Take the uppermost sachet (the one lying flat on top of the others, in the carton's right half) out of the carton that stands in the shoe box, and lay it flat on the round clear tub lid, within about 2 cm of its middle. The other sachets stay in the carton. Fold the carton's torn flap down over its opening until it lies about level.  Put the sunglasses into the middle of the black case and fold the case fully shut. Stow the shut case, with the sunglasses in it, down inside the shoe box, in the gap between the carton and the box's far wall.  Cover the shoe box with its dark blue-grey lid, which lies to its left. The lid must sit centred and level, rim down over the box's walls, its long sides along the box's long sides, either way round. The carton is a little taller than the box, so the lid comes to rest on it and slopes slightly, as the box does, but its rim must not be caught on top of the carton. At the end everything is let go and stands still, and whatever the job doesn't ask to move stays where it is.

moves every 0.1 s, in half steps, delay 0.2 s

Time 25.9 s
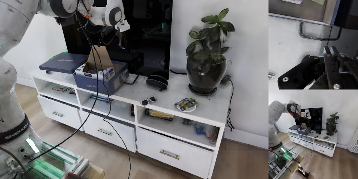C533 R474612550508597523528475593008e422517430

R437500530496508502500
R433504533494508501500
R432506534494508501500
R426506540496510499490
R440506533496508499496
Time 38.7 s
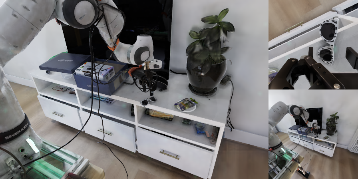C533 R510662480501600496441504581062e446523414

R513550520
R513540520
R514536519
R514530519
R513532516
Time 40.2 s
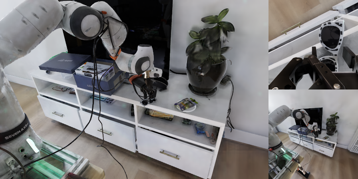C533 R511673482502600497442504582052e448533416

hold
R499496497
R498494496499502502489
R495494497499502502489
R493496496499500502492
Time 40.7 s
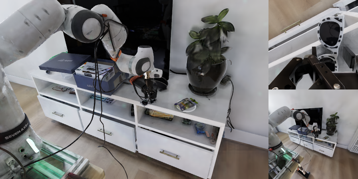C533 R512674483503600497443504582045e448535417

R493496496
R493496496
R493496496
R495496497
R495496497
R497496498
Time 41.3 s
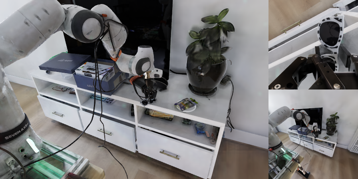C533 R511674483503600497443504582041e448535417

R498496496
R498496496500500500460
R498496496500500500460
R498496496500500500462
R499498497500500500472
R499500497500500500474
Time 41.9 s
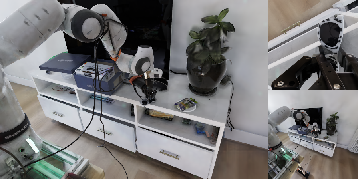C533 R511674483503600496443504582026e448535417

R500502500500500500475
R500500500500500500475
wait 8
R501466503
R501432506500504500490
R502418511502514501490
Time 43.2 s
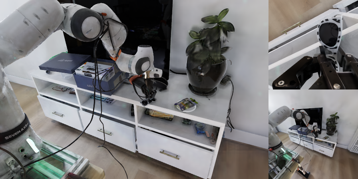C533 R511673482502600496443504582026e447533417

R500416514503522502490
R498432518504534501490
R496452521504540501490
R496468524504546501490
R497478527504550501490
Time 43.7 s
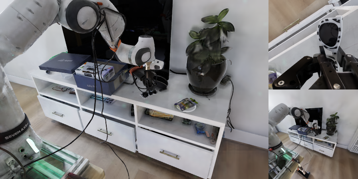C533 R513659487502600500454501589026e445526416

R502484530506552502490
R507486533506554502490
R511488538507556500490
R514490540507558500490
R515492543507558500490
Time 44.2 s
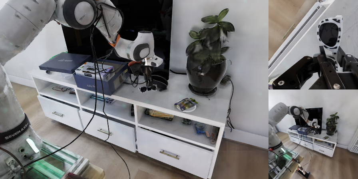C533 R512655493502600504487496599025e443524418

R515494546507558500490
R517498547507558500490
R519502548507558500490
R518506545507554500490
R518510543506548499490
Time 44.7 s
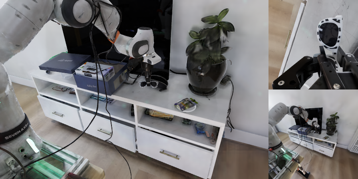C533 R513651500504600509521491597025e440525421

R518512538504542501490
R517516528503530499490
R517516525503526499490
R515516524503526499490
R516516527504528501490
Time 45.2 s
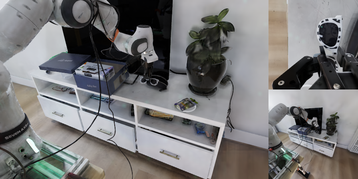C533 R514650504506599511541488590025e438526423

R515514529504530501490
R515516524503524499490
R512518518500516500490
R511518512500510500490
R511520509500506500490
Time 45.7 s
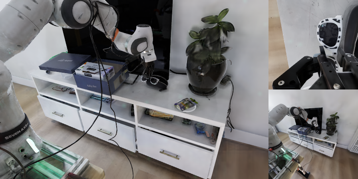C533 R514649507507599512552486584025e438528424

R511518509
R511518509
R511516509
R509510508
R508504505
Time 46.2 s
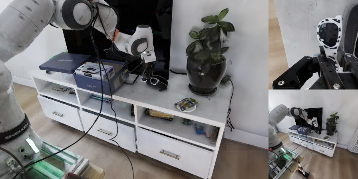C533 R515651507507599511554486583025e438529425

R505498503
R503496499
R501496498
R499496497
R498498496
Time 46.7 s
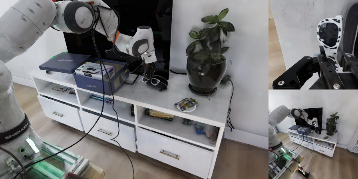C533 R516652509508599512554486583025e438532425

R498498496
R498498496
R498498496
R498498496
R498498496
R510502521509500494490
R523504546520500487490
R536508569529500481490
R542514585537500476490
R547520593540500476490
R551520598541500477490
R549524592539500478490
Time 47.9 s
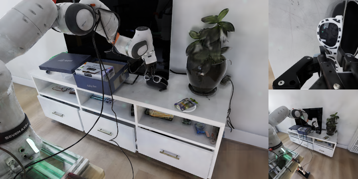C533 R521652519519595526552468579025e439537426

R549528585535500480490
R539538564527500484490
R529544547519498489490
R521544533514498493490
R518540526513498494490
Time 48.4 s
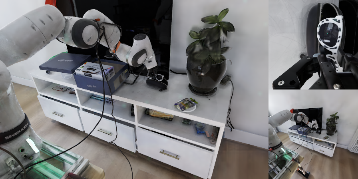C533 R526657528526589537549455574025e440547427

R511540517509498497490
R505548511506498499490
R501556506
R499562502
R495564497
